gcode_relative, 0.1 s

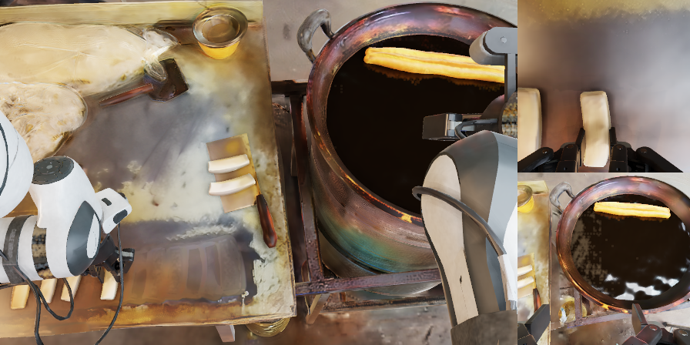R 349 -302 444, 49 0 -87, -1 -100 0, 90. L 242 280 13, -19 -2 -98, 11 -99 0, 28. Camera -3 -42 970, 47 3 -88, 6 -100 0

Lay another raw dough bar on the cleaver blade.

T2 G91 G1 X0.4 Y-0.3 Z7.9 A0.0 B0.0 C0.0 S27.4
